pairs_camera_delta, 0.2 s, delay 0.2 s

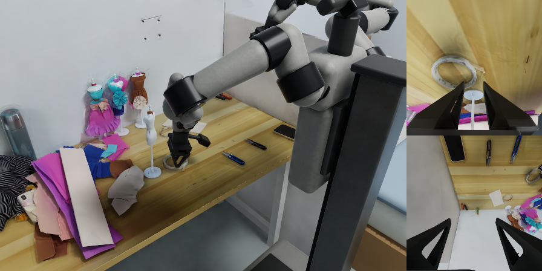R 226 -316 1266, -18 68 71, -78 34 -53, 90. L -97 94 1217, -17 85 50, 27 52 -81, 38. Camera 772, 0 -84 -54

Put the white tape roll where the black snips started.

R: position x=-1 y=-1 z=-2 grip=-1 | L: position x=+4 y=+17 z=+9 rotation rx=-0.7 ry=+0.3 rz=-0.2 grip=-38
